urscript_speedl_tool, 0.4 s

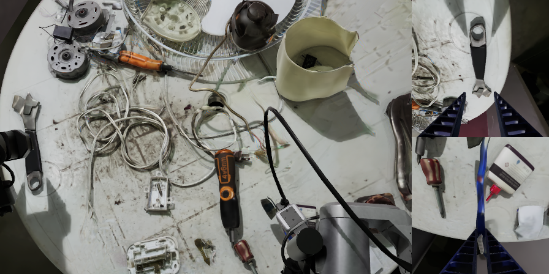R 200 894 19, 0 100 -1, 87 1 50, 14. L -399 874 258, -6 96 28, -98 0 -20, 47. Camera 979, 0 95 30, 100 0 0

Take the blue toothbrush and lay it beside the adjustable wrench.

speedl(in_tool([0.000, 0.000, -0.044, 0.00, 0.01, 0.00]), a=5) # right
rq_move(255) # right
speedl(in_tool([-0.014, 0.003, -0.053, -0.01, -0.01, 0.00]), a=5) # left
rq_move(136) # left
